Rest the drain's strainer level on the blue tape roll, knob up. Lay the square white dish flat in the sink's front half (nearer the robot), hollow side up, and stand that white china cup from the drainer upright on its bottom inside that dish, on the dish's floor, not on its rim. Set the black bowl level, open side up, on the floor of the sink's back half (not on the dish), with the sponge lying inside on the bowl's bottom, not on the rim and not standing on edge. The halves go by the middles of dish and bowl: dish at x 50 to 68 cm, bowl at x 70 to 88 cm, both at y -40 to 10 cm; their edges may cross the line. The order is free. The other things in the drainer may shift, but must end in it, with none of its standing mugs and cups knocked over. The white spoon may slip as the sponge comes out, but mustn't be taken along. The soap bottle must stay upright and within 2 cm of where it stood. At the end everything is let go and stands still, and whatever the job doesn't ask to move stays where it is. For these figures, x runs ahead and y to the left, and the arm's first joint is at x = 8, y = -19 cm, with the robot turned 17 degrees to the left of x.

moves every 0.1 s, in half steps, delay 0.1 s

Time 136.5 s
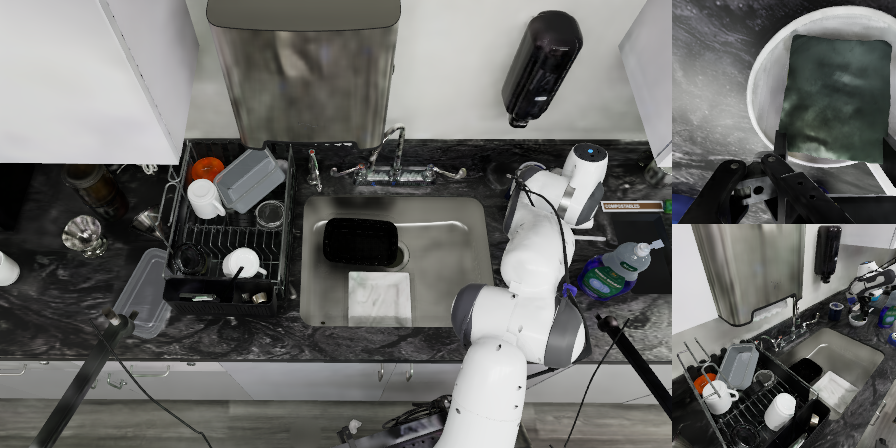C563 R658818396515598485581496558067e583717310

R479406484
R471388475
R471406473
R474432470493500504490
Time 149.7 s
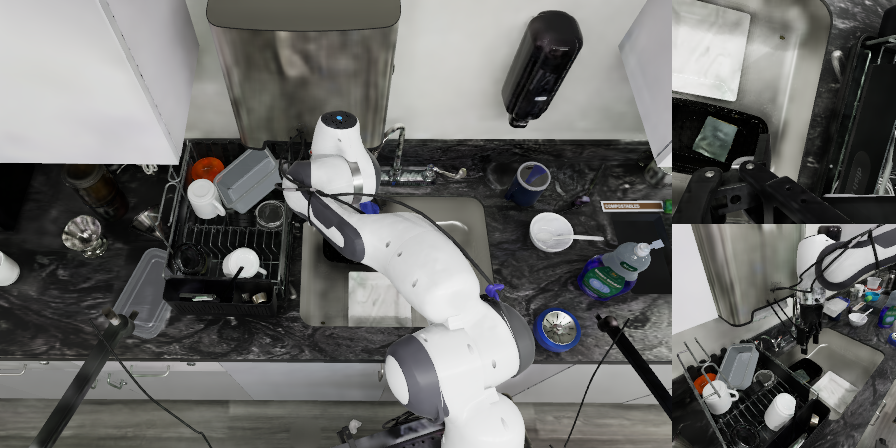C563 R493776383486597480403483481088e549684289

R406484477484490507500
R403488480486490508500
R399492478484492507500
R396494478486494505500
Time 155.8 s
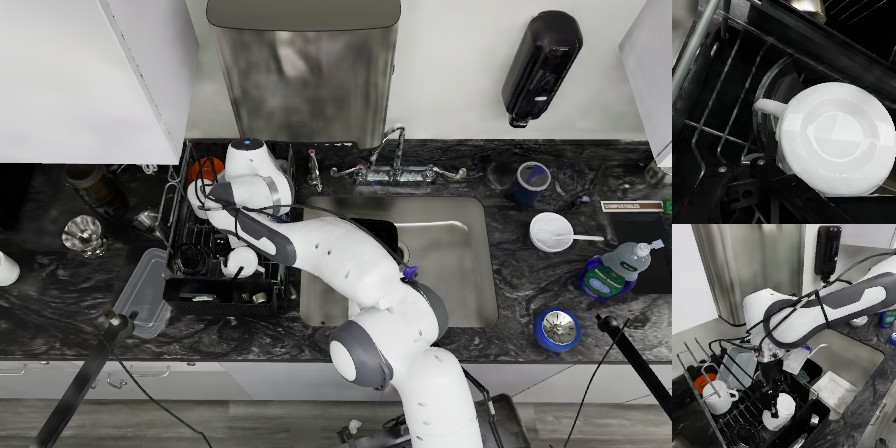C563 R446798371485591462411470465078e528711305

R510484504
R514460512
R522432517
R527404519
R538374513
R548352506493498498490
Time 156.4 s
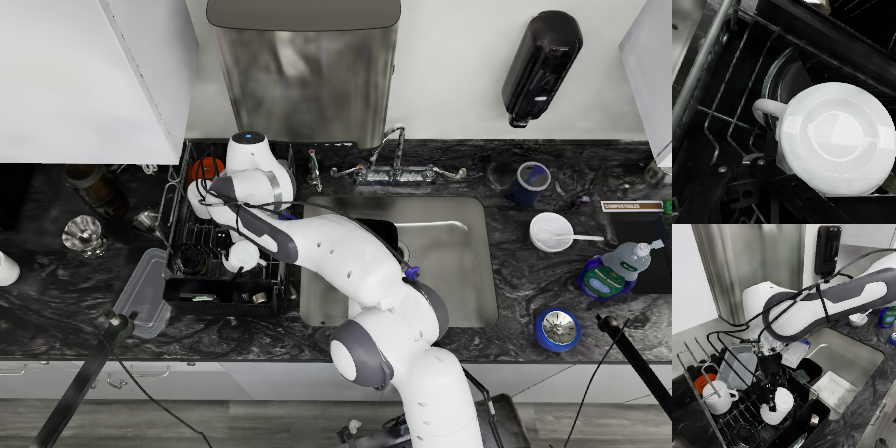C563 R448792376485592464411471464078e529710304

R557340501493498498490
R558334497493498498490
R544376491494500500490
R529418486493500501490
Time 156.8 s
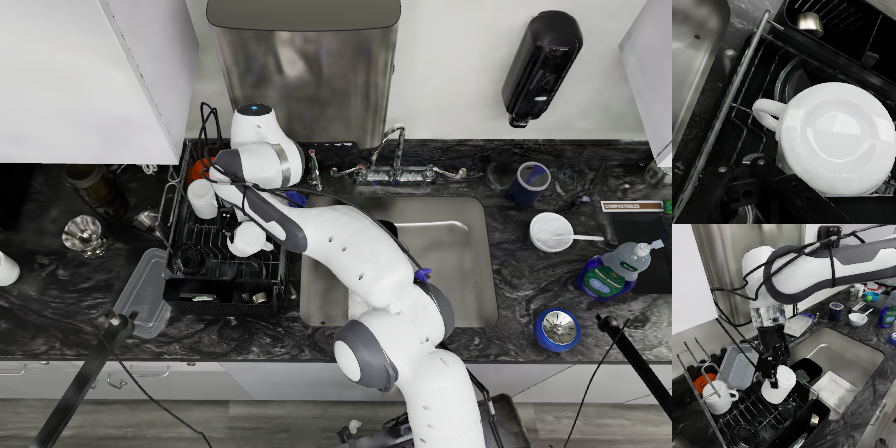C563 R454775378485592464411472464078e530707304

R516454482492498500490
R509474478490498501490
R507478479490498501490
R506478480490500501490
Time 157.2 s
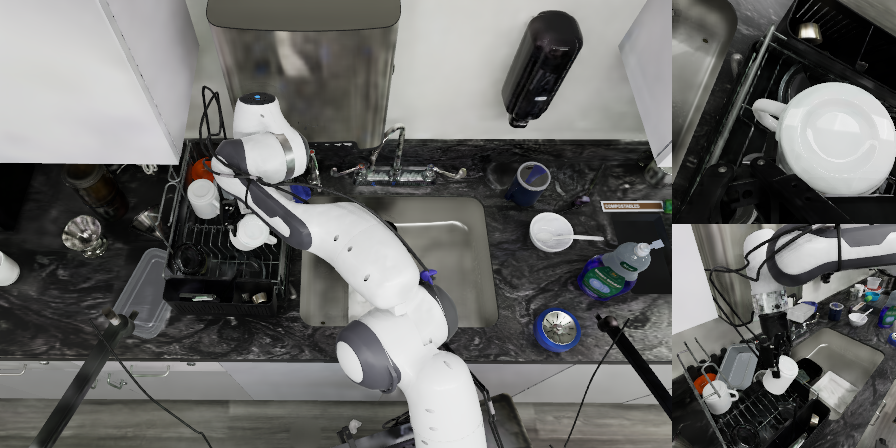C563 R456769379486592465411473464078e531706303

R505478485491500503490
R499480490494500503490
R499488496
R499496499
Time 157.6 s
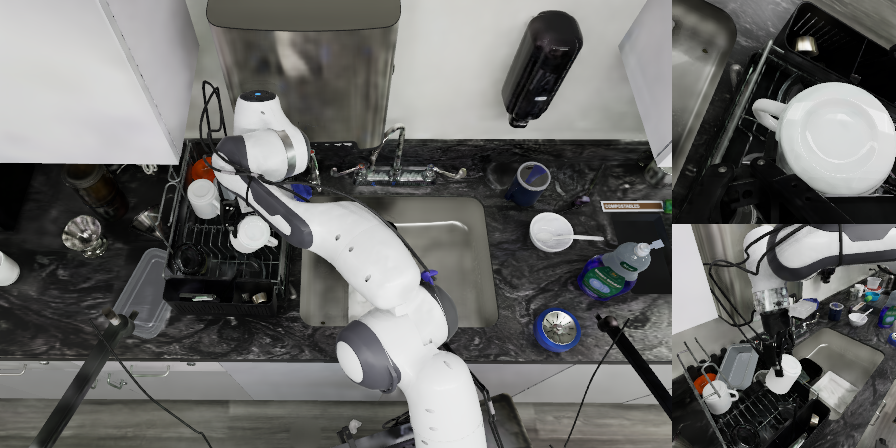C563 R457767377486591462411472464078e531706303

hold
R499504501
R499504501
hold
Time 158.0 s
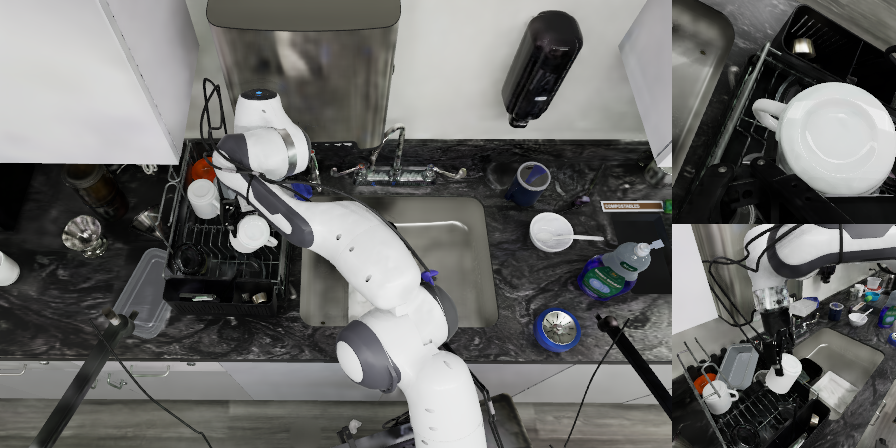C563 R456766376486591461411471464078e531706303

hold
hold
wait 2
R528496498507494507490
R558492497513486513490
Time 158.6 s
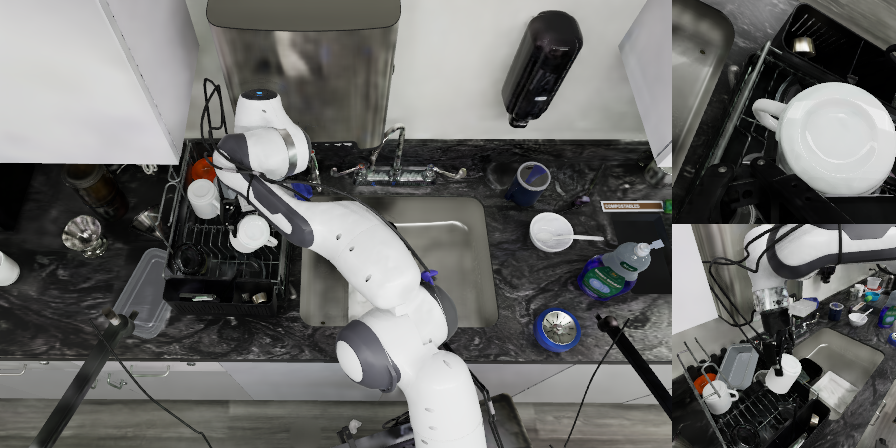C563 R456767377485591461411471464078e532705303

R582490493518484516490
R604484483522480517490
R612482472525480517490
R608484462525480517490
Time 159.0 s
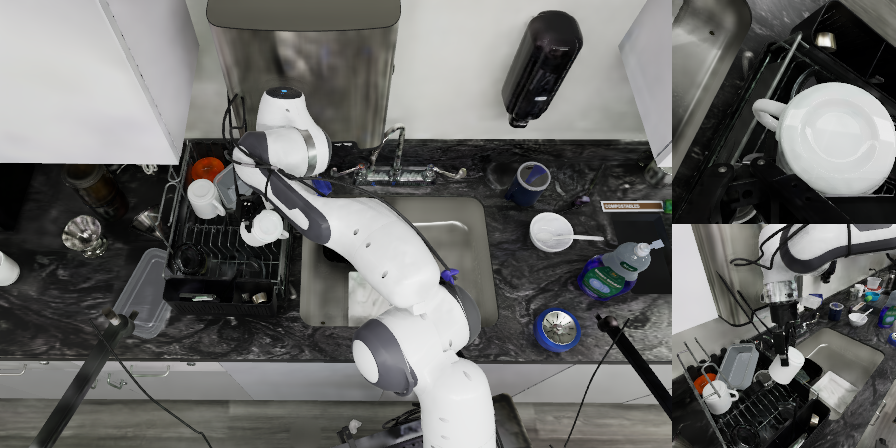C563 R465765380480592466418465455078e539697300

R607494455527478516490
R607504455528476517490
R594510456527478516490
R595518458528478517490
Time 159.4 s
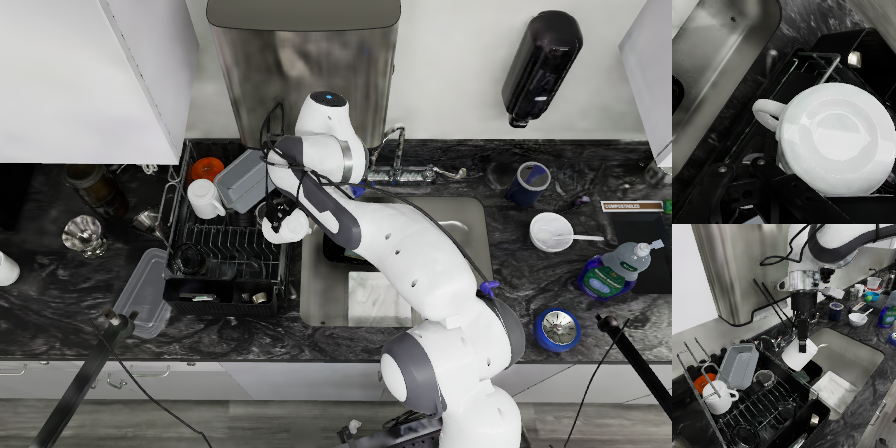C563 R480763379473592473427462443078e549684290

R595526461531478518490
R581526463528480515490
R581536463529480516490
R578544463532478516490
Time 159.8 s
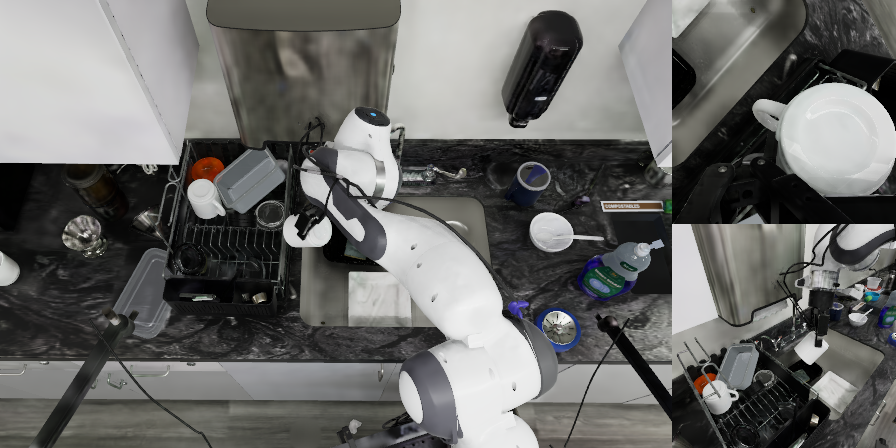C563 R493765377465591479438461432078e554677280

R566540467529480513490
R568550467529480513490
R567556469531478515490
R561552471529480513490
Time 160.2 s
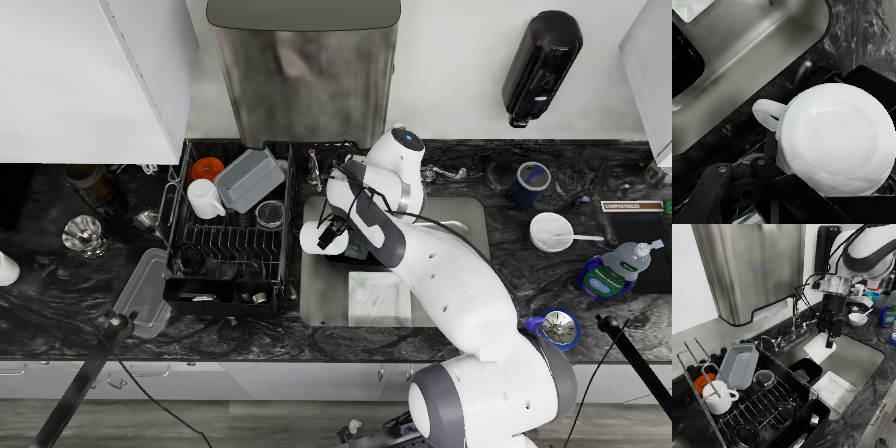C563 R502772375457589485450463422078e557674275

R567558471529480513490
R570560471531478515490
R561552474529482513490
R567556474529480513490
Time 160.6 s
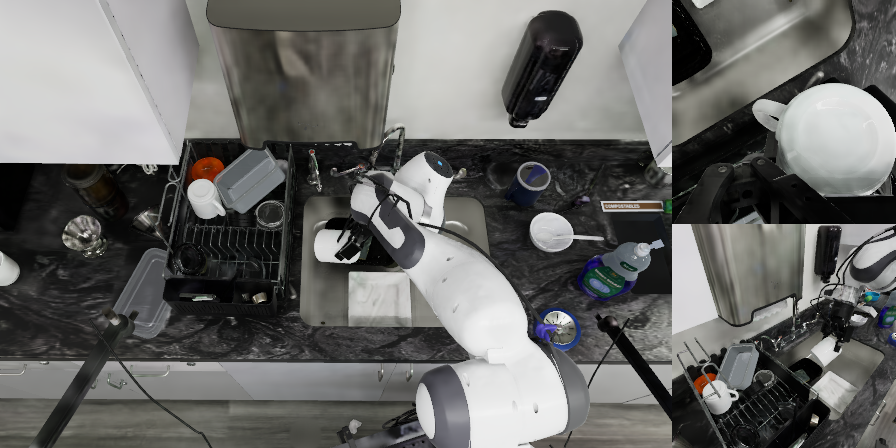C563 R510780373449585490462467413078e559673273

R570558474531478515490
R563552476528480512490
R564558477529480513490
R564564480528478515490
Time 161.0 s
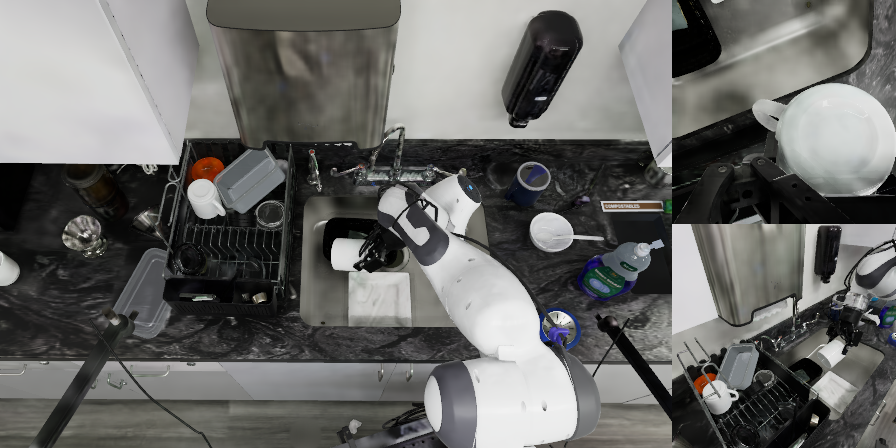C563 R521788371440580495476476406078e563673273

R555562483527480513490
R553572485524480513490
R550580485525480515490
R541574488522482512490
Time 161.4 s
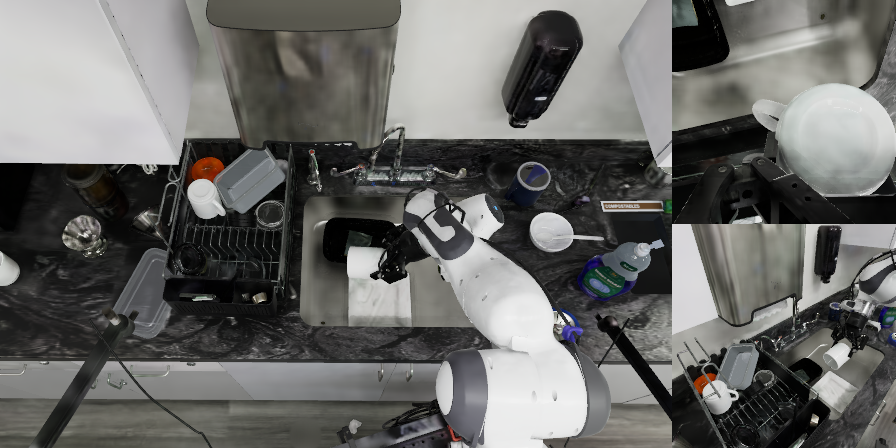C563 R528796370434575497486484402078e567675276

R537584489522482512490
R533590491522482512490
R527590493520482512490
R521594496520484512490
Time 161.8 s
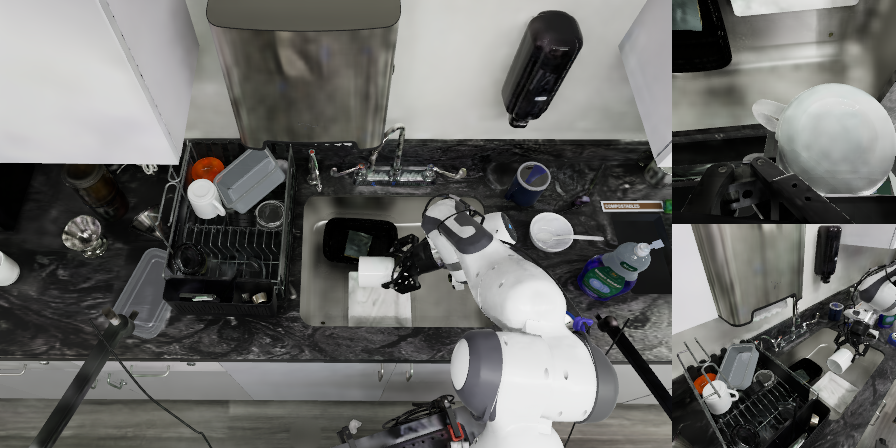C563 R534807368428570498495492400078e573680282

R517598503518486510490e540558562
R514602506518486510490e541566563
R507576504514488506490
R503580506513490504490
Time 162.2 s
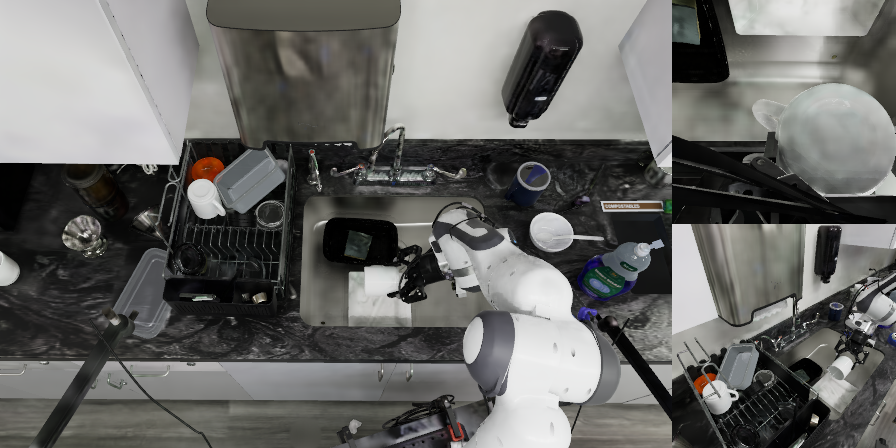C563 R538820367424565498502500400078e580687290

R500582506513490504490
R501592504513490504490
R501574501508492503490
R501580501507496502490
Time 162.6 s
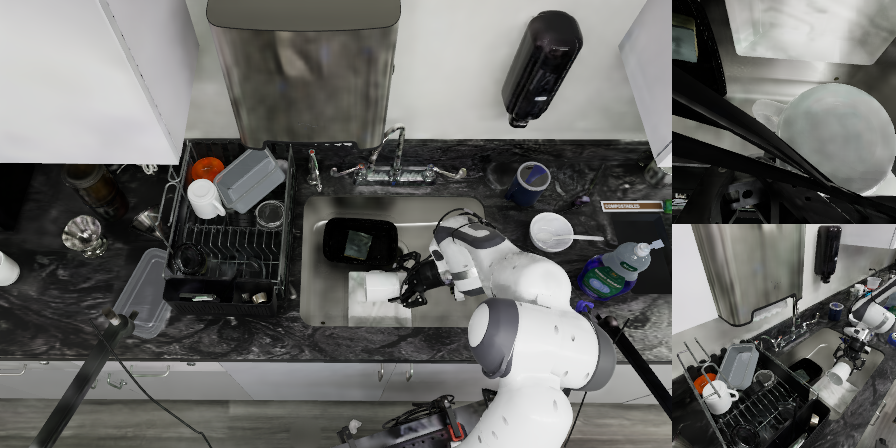C563 R539833367422562498507504400078e584697297

R499582501506496500490e540564530
R499582501506496500490e542564526
R496568499506496500490
R494560497504496499490
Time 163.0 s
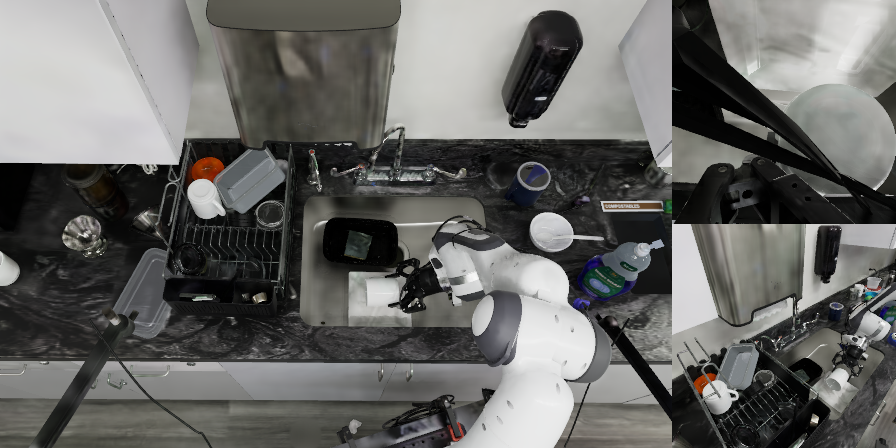C563 R540843368421562498506505400078e588704301

R493550498504494499490
R492540497504494499490e537540503
R492534497504494499490e541536499
R492528497504494499490
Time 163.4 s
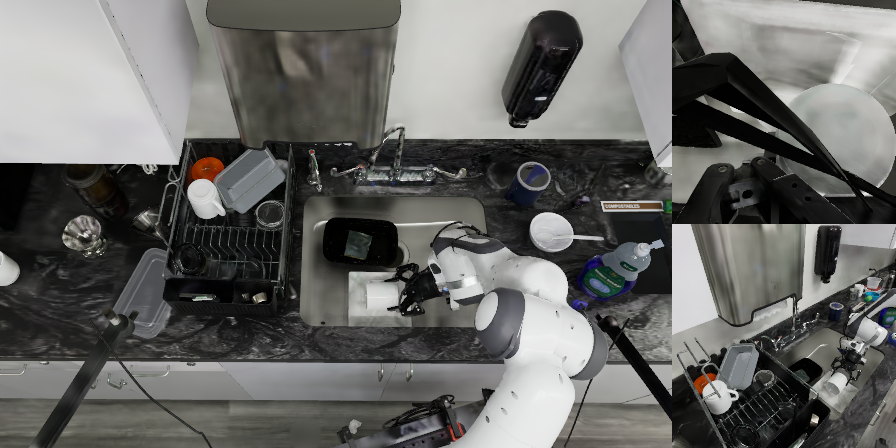C563 R540851368421561499506506400078e591711304

R494516497
R493514496
R492512497e531518492
R489514497501496496490e533520491
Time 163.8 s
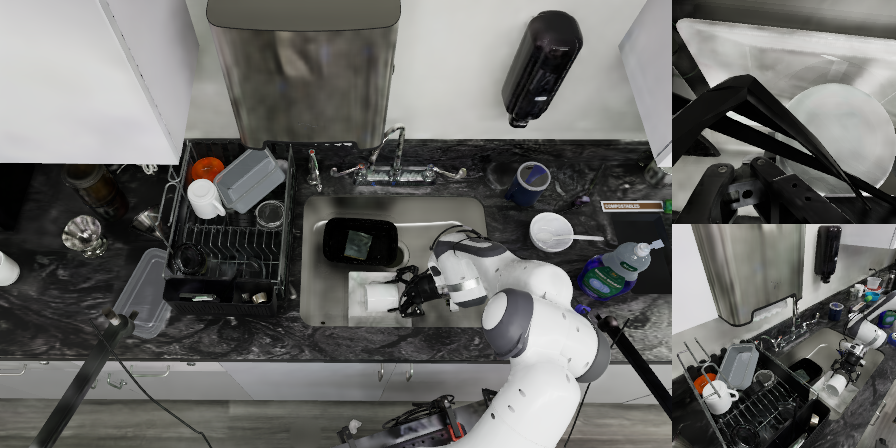C563 R540855368421561499506506400078e594715304

R487516496
R490512496
R490506496
R490502496e520508492
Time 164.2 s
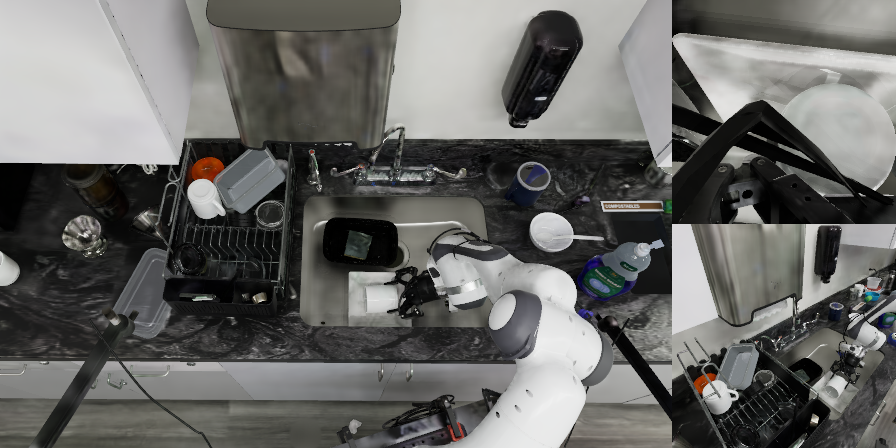C563 R540857368421561499507507400078e597718304

R490502496e517506492
R490502496
R492502494
R494502491
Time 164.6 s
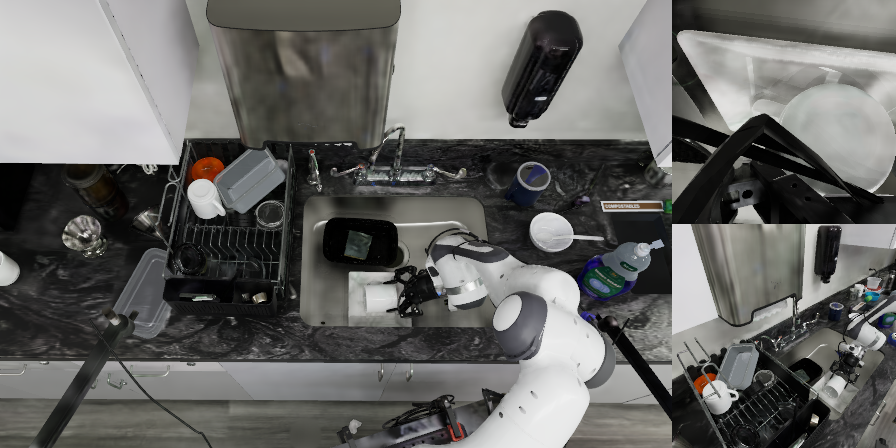C563 R539857369421561498507507401078e599718303

R496502490
R497502489
R499502490
R500502492
